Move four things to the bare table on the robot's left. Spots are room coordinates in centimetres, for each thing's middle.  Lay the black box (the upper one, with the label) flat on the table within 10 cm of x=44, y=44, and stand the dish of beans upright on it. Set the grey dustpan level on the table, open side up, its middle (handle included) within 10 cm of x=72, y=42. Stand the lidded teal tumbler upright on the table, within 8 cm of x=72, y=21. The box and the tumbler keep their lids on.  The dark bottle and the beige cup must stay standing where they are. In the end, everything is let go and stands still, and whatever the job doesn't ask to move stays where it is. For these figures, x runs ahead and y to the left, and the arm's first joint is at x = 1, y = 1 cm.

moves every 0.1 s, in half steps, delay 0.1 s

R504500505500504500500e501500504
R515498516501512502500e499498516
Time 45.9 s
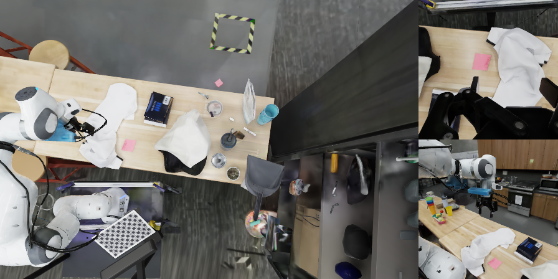C582 R349753295502596474400505508088e348681193

R532494536501528504500e501494534
R557490562503548508500e504490558
R586486586503568510500e508488582
R616486605503586513500e514490607
R651488619503600513500e526492629
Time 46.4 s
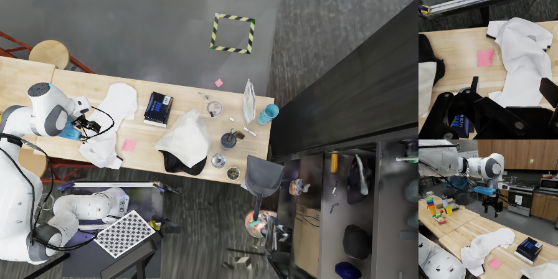C582 R358752302495597476405503530088e349680198

R689494625500614513500e539500644
R728500620498626511500e555510654
R768508607497636510500e571522659
R698508578496598505500e556522623
R722514560495602504500e569532621
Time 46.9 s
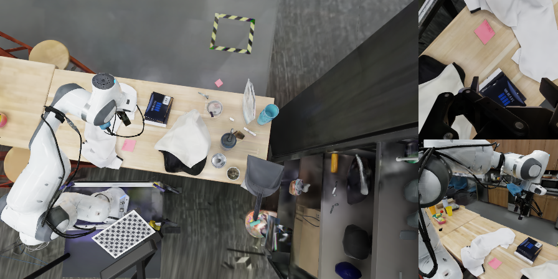C582 R398752318475596490450496586088e356681219

R754518540494616499500e584546617
R700512531494592499500e569538591
R747522500494602499500e590554592
R782532471492616496500e611568589
R720522478495590496500e589558570
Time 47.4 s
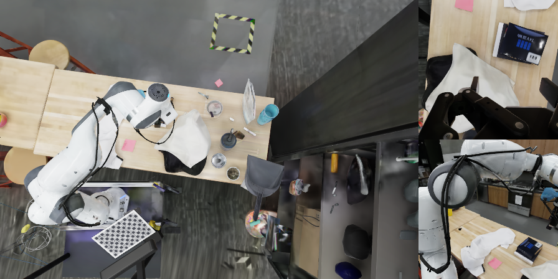C582 R441756320474597504512499599088e369686235

R750532448492598493500e607574567
R768540419490610490500e621588559
R705530442493586490500e595574546
R722538408492590489500e609588537
R729544385490596487500e618602526
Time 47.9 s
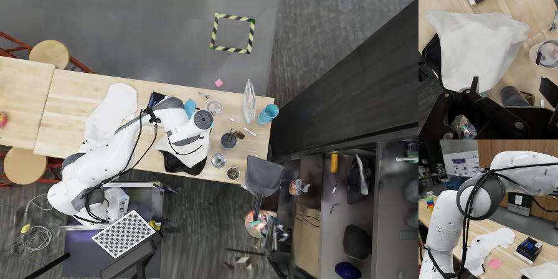C582 R486763303485598512568501573088e386697243

R745550356488606484500e631620513
R681540392490576487500e603598507
R668548387489572489500e602604495
R655550389489572486500e597608486
R655554379488576484500e597614476
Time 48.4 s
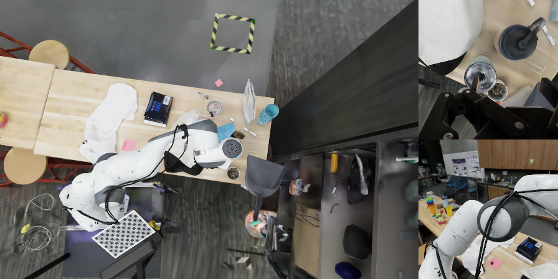C582 R521771277500599510596498526088e404712243

R642560374488570484500e592614465
R621562385489560486500e582610460
R596556409490548487500e568598461
R573544437492536489500e553580467
R550528470494524492500e538560474
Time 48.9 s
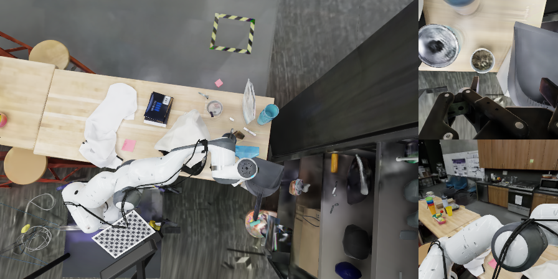C582 R543781252510600501599490487088e416727238

R531512494498514494500e524542482
R519502505499508496500
R512498509
R508498507
R506500505
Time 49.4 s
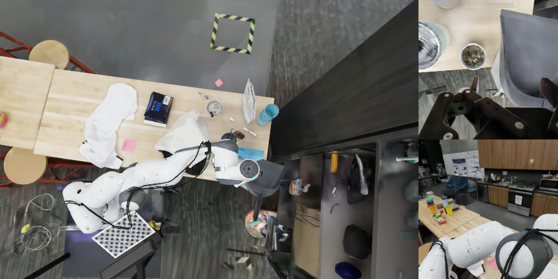C582 R547784249513599497597487480088e420732237

R504502505
R502502503
hold
hold
hold
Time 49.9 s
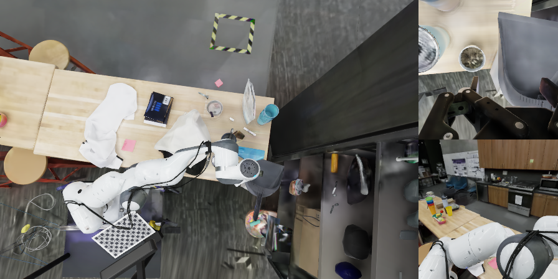C582 R548784250513599498597487479088e420733236

hold
hold
hold
hold
hold
R500516503500500500485
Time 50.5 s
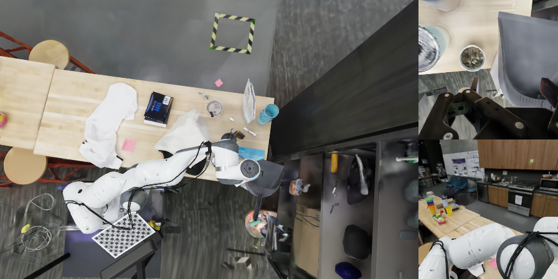C582 R548784249513599498597487479088e421734236

R499530506500500500485
R499544508500500500474
R500552510500500500483
R504570509502500499477
R507584510500500497484
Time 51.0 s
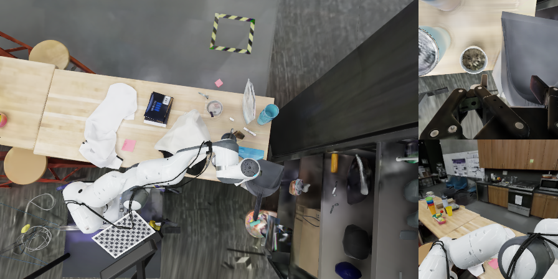C582 R548789250512599497597488479062e421736237

R509580506500500497493
R506570505
R504546505
R504526505
R501512504
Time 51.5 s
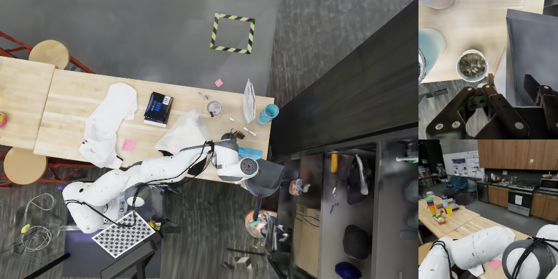C582 R549801250512599496597488478050e422740239

R500504507
R499504506503498498460
R499504506503498498460
R499504506503498498460
R496504505504498499463
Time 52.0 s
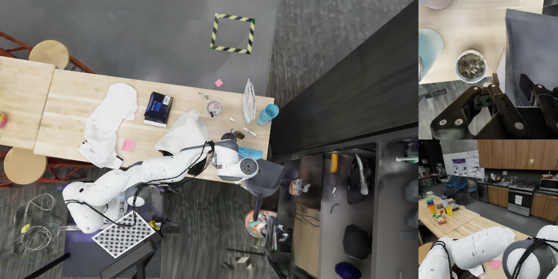C582 R550802250513599496597487478033e422740239

R494502505503498500472
R492498503503498500481
R493494500501496502489
R496492498501498502495
R499492496500498500495
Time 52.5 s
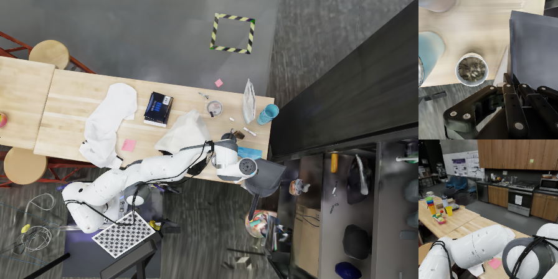C582 R549803251513599498597487478005e421739240

R501494494500500500495
R502498496
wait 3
R502476499500500503495
R502452499500500507495
R495422496501500512495
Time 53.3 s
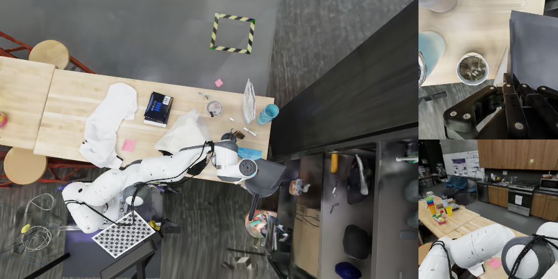C582 R549801251512599499597488479005e421738239

R491402492500502513495e543548404
R473394481497502510495
R453396478493504508495
R445406484493504508495
R448428492492504503495e448408550
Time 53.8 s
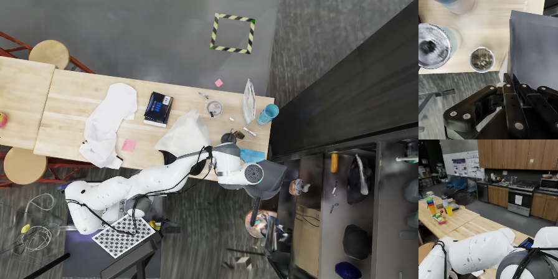C582 R544782249505600503598496481005e424737229

R433420488494504505495e431388561
R418410485495504506495
R409396479498504507495
R402386474499502508495
R397384471500502510495
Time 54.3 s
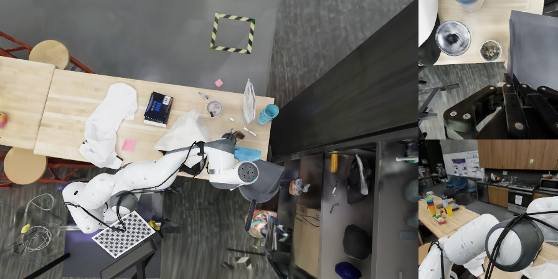C582 R536766249505600501598495480005e416723235

R399384469500502510495
R401384470500502510495
R429422479498502507495
R456458486
R479490489495502504495
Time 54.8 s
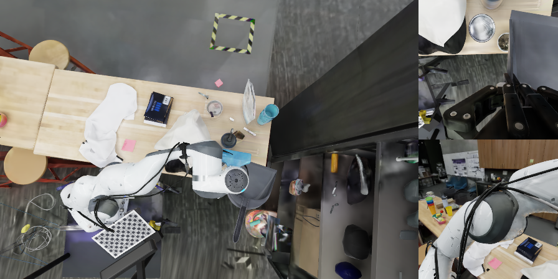C582 R519742245501600503598500480005e404707235

R492508489494502502495
R496510488494504502495
R499506488493504500495
R501500492494502499495
R502496496
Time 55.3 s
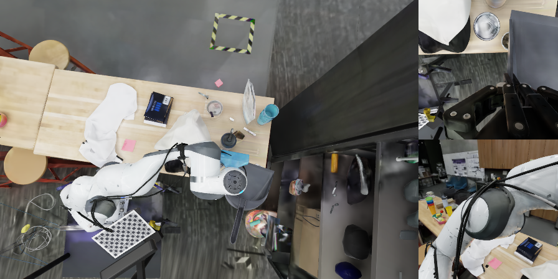C582 R517743245499600503598502480005e403706235

R503496498
R503498498
R503500498
R504502499
R503502500
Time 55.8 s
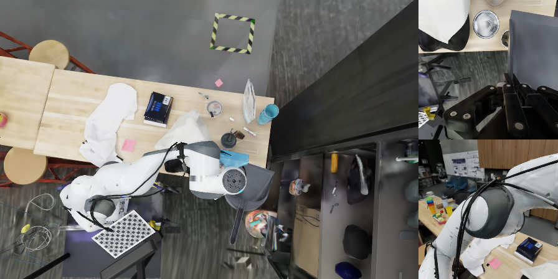C582 R517742244499600501598501479005e402706236

hold
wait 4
R502502516500496500495e501504504
R497516558498484501495e496506518
R486540627498462501495e489510541
R465566708497436502495e475514567
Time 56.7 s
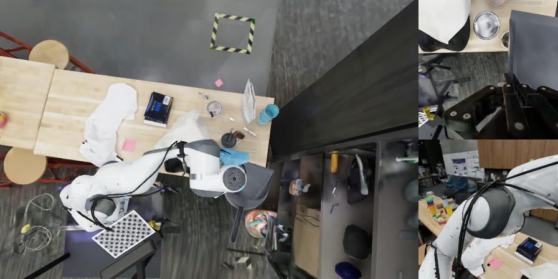C582 R517743247499600501598502482005e402706238

R434594782494412502495e459518592
R442576721493430500495e463512574
R406592753494416502495e446512581
R356608789497396502495e428510587
R380584718501416504495e442502562
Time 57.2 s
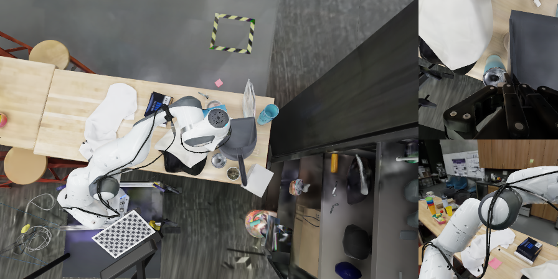C582 R505758295498600496596503529005e396711252

R315602765498398504496e417506576
R366570670498426504495e441500545
R289594724498400504496e417504559
R344568652498426504496e440500536
R244596708499396506496e406504552
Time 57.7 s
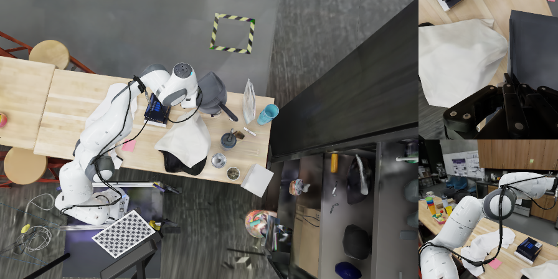C582 R473775342500600494565505576005e383714266

R310570643498422504496e430500533
R203596681498392504496e396504542
R283570618498420504495e424500525
R174592641498392504495e392504530
R267566587498420504496e422500517
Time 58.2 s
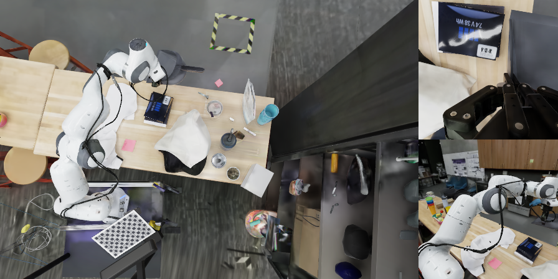C582 R425790377502600493512507599005e366716275

R159586594499392506496e391502515
R257560555500422503496e422498507
R157578545499396506496e393500501
R259556521500424503496e425498497
R169570499499400506496e400500491
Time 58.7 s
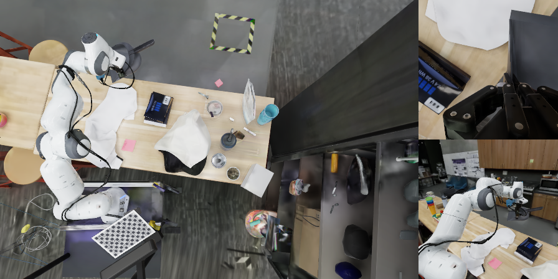C582 R366804394504600494456507589005e347718279

R270548489501426504496e432496489
R194560462500406507496e410498481
R291540463501432504496e439494483
R229550435501416504496e422496477
R202552406502408506496e413498468
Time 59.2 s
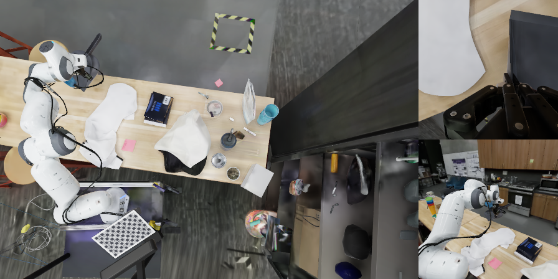C582 R311814391504600496417505555005e330720277

R272540420501428504496e435496474
R282538405501432504496e437496470
R326530414501440504496e452494474
R374520430501452504496e469492479
R430512455500468503496e485492487
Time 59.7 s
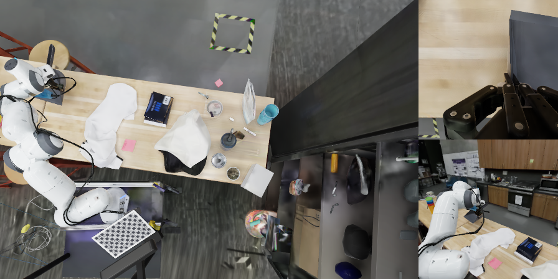C582 R265822375502600499401502514005e316721273

R476506478501482502496
R502502493500490503496
R509500496500494503496
R508500494
R503500490
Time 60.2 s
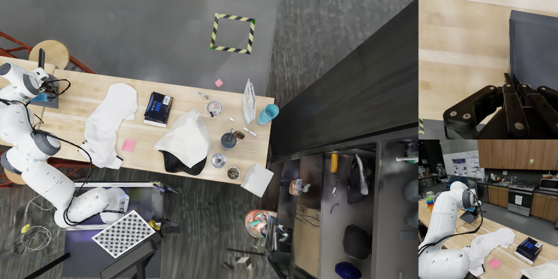C582 R259823372502600499400502505004e314721271

R499500488
R499496488
R498494491
R501492494
R502492496
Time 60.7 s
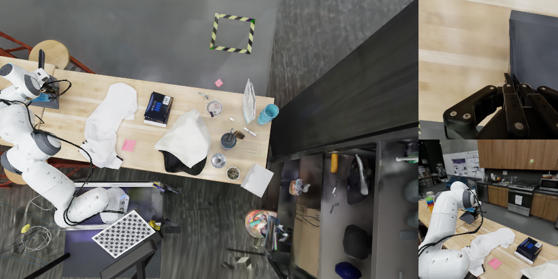C582 R259824371501600499400501504004e314721271

R503496498
hold
hold
hold
hold
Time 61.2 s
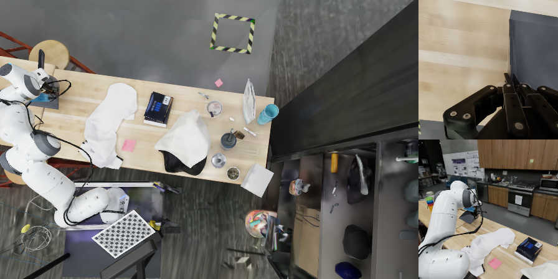C582 R259823371501600499400501504004e315720271

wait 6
R498526501
R498550501
R498574501
R497588502
R496582505
R496566505
R495546506
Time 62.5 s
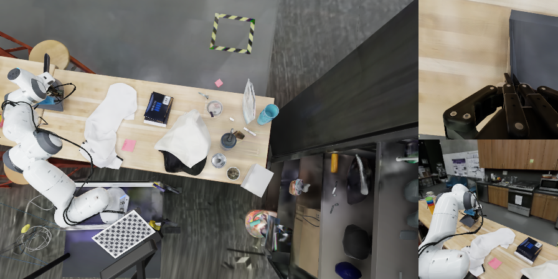C582 R260834370501600499400501504004e314724273

R496530508
R494518509
R494514509
R494510509500500500526
R494510509500500500526
